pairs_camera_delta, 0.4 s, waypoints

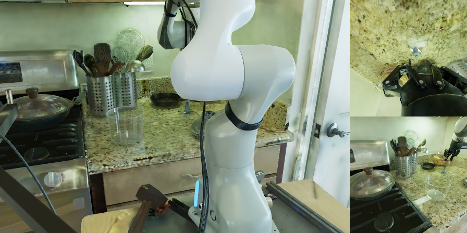R 58 -132 1307, -2 81 59, -99 5 -9, 52. Camera 475, -1 -93 -36

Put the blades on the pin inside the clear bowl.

position x=-3 y=+69 z=+45 rotation rx=+1.0 ry=-1.0 rz=+0.0 grip=+1
